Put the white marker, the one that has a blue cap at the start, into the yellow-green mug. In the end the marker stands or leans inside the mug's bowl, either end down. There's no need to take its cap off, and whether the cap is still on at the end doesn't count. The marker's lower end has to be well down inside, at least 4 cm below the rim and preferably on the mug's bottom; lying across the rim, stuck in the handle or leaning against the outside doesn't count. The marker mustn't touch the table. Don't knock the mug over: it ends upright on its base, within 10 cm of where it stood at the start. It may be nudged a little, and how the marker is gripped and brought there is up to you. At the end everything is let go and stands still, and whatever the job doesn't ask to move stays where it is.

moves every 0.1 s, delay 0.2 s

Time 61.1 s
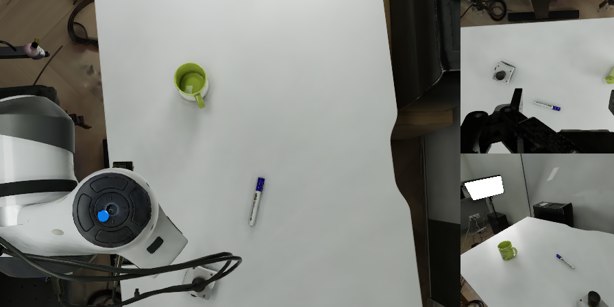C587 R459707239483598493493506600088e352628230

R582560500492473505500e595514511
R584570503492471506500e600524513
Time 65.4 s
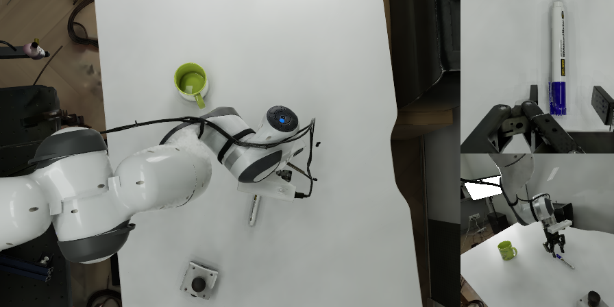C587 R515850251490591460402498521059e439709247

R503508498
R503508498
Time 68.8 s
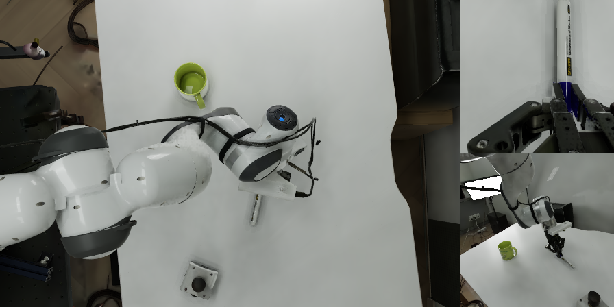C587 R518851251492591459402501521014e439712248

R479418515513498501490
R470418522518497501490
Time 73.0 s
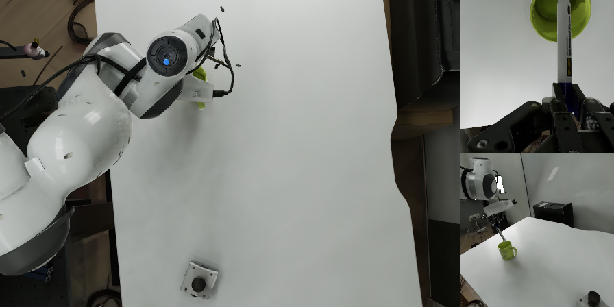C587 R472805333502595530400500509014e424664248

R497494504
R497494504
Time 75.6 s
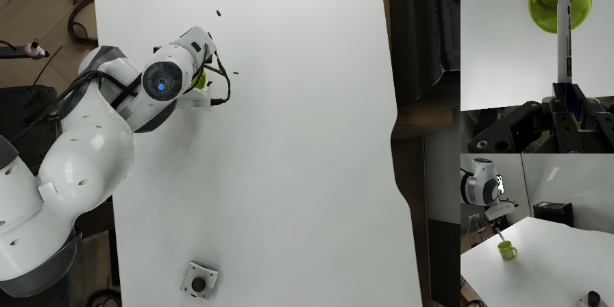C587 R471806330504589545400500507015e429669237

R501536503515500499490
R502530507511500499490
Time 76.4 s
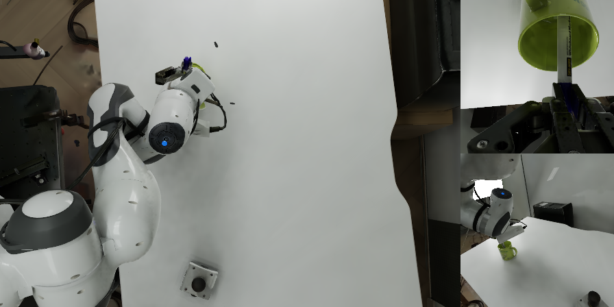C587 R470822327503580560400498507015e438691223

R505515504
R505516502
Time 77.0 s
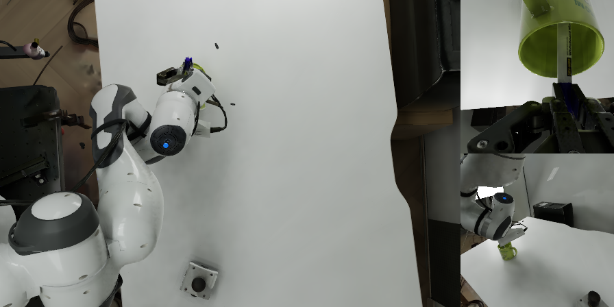C587 R470824327503579561400498507015e439694222

R505509503
R505508503
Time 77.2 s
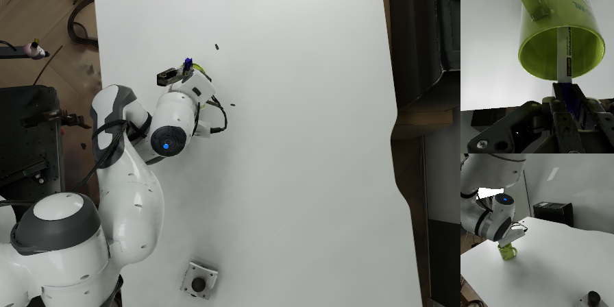C587 R470825327503579561400498507015e439695222

R505508503
R504508502
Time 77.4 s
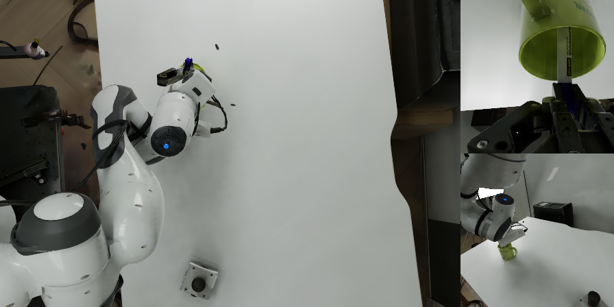C587 R470825327503579561400499507015e439695222

R502507502
R501504502
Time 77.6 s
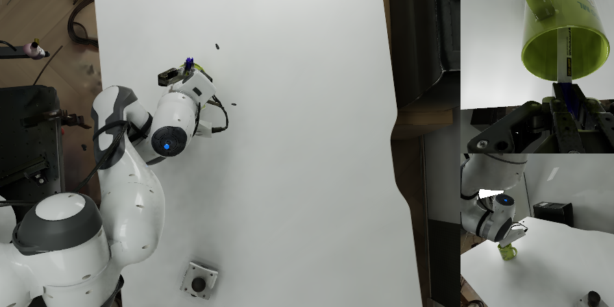C587 R471826327504579562400500506015e439697222

R501501502
hold
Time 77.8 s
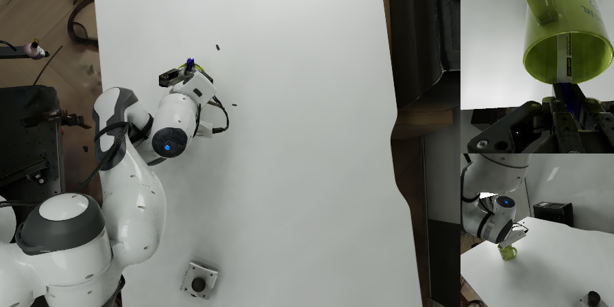C587 R471827327504578562400500506015e440698222

R500498501
R499498500
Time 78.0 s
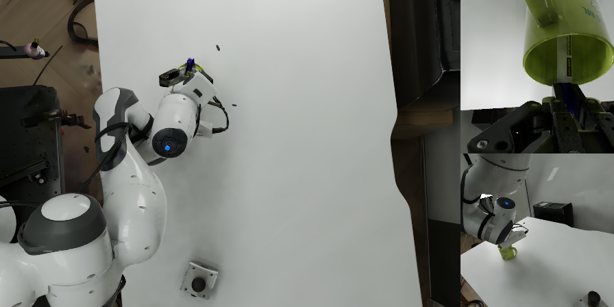C587 R471828327504578562400500507015e440699222

R499498500
R499498498
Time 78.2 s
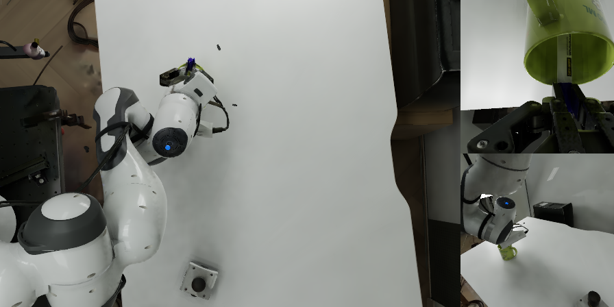C587 R471828328504578562400500507015e440699222

R500499498
R500499497
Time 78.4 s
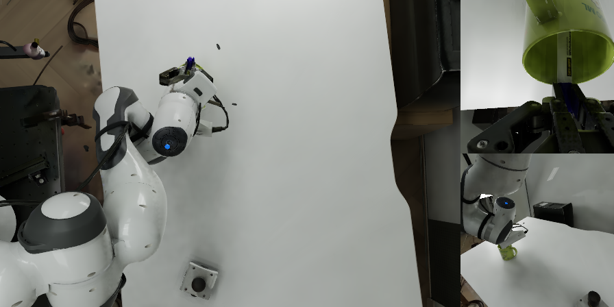C587 R471828328504578562400500507015e440699222

R500499497
R500499498
R499499498
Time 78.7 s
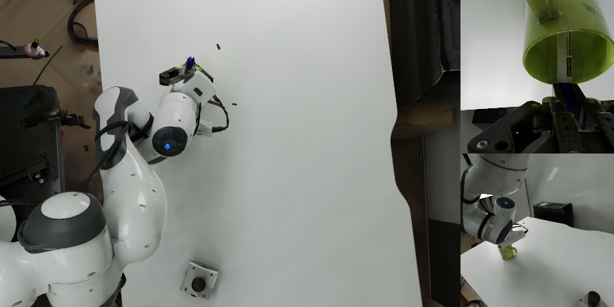C587 R471828328505578562400500507015e440699222

R498499499
R498499499
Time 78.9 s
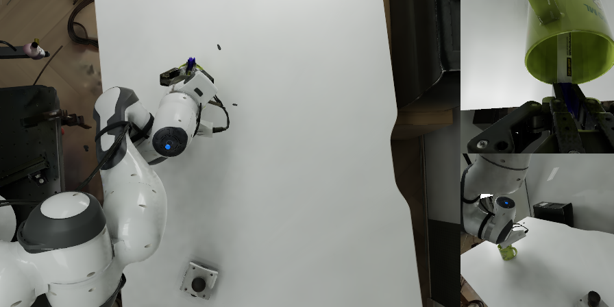C587 R471827328505578562400500507015e440698222

R497500499
R497500499
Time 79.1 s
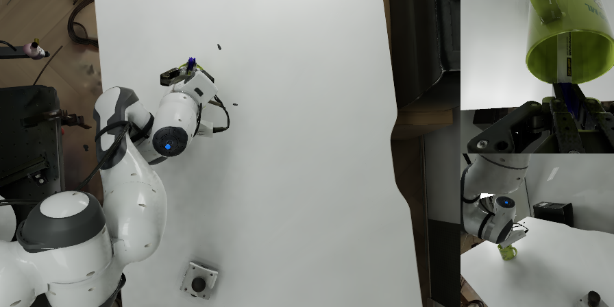C587 R472827328505578562400500507015e440698223

R497500499499500501530
R498500499499500501530
R499499500499500501529
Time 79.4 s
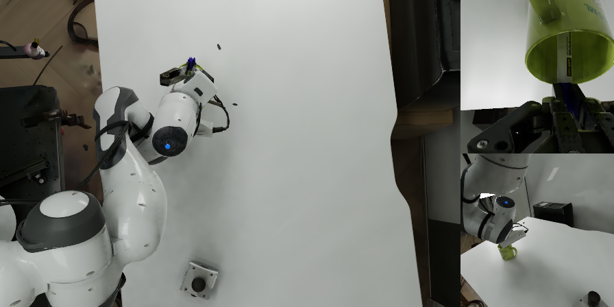C587 R471827328505578562400500507015e440698223

R500500500500500500520
R499500499500500500510
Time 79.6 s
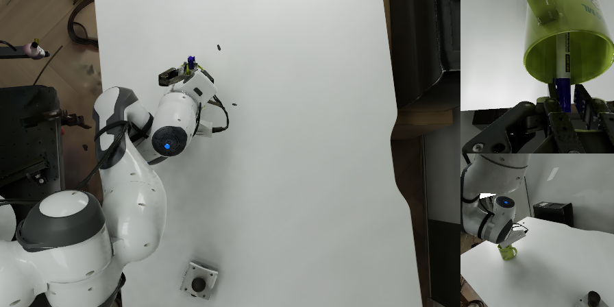C587 R471827328505579562400500507034e440698223

R499501499
hold
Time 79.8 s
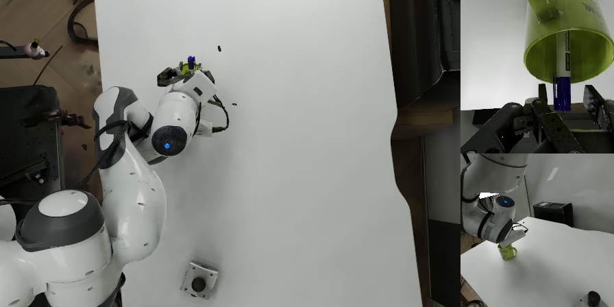C587 R471827328505579562400500507044e440697223

hold
hold
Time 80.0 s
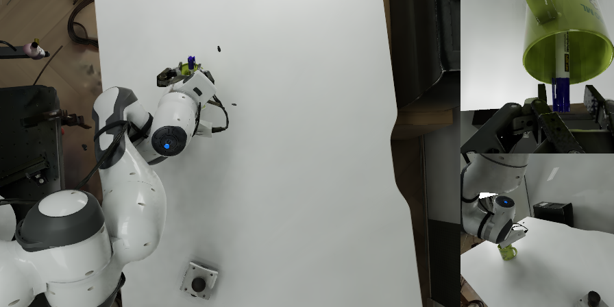C587 R471827327504579562400500507044e440697223

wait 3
R500487497500500500540
R500473494500500500540
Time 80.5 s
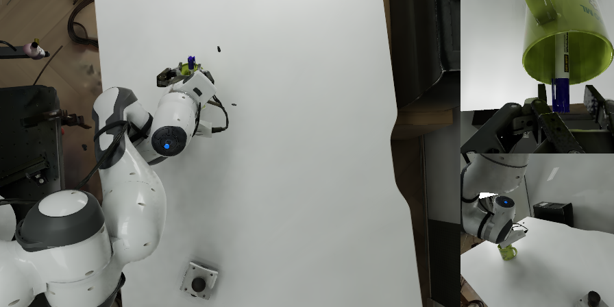C587 R471827327504579561400500507044e440697223

R500451489500500500540
R498434484500500501530
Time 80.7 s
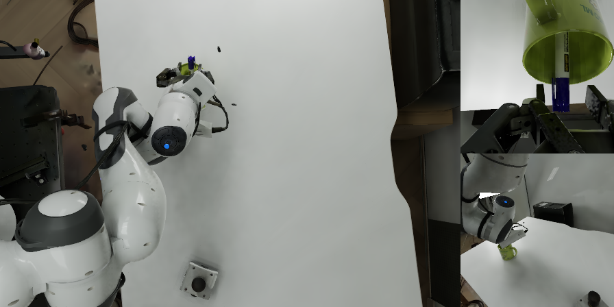C587 R471826327505579561400500507057e439696223

R496446484500500502521
R494465485499499502511
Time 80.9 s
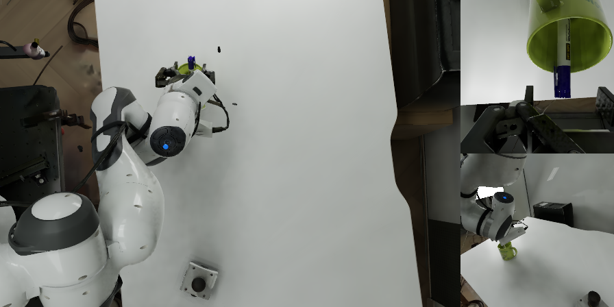C587 R472818327506578562400501508077e438690220

R493484490
R493495497
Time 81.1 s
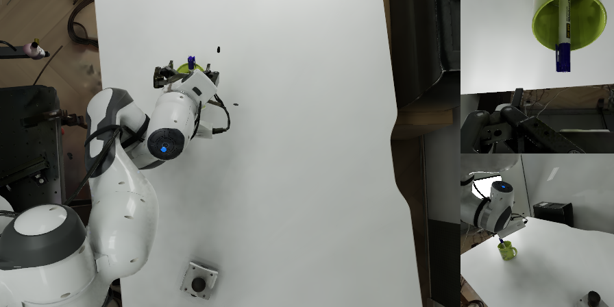C587 R472812325506578562400501508087e436686218

R495498501
R498497502
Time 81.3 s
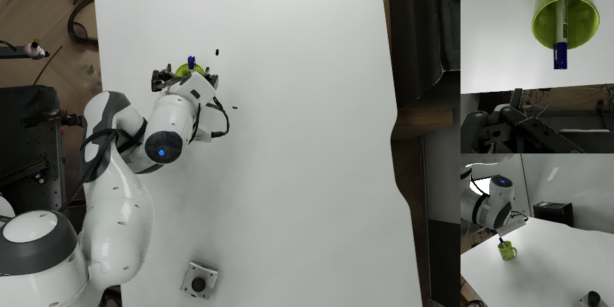C587 R471810323505579561400501507088e435683216

R501497501
R502497501
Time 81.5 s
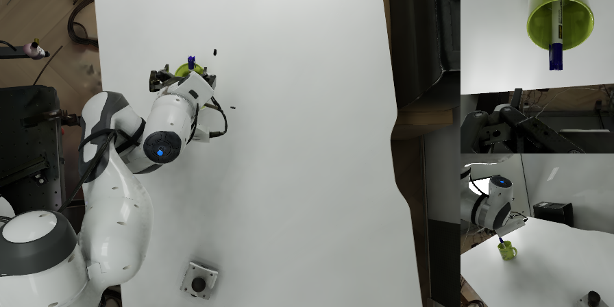C587 R470810323505579561400501507088e435682216

R502498500
hold
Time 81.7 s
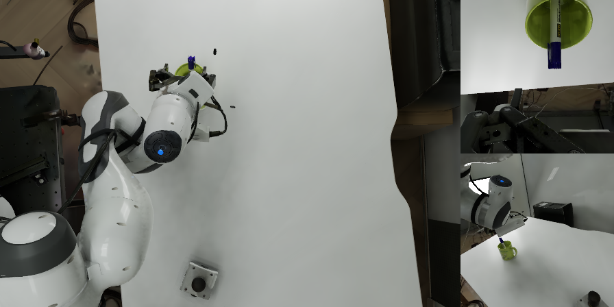C587 R470809323504579561400500507088e435682216

hold
hold
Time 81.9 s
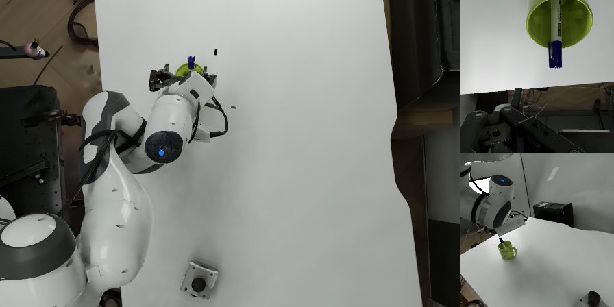C587 R471809323504579562400500507088e435682215

R500501502
hold
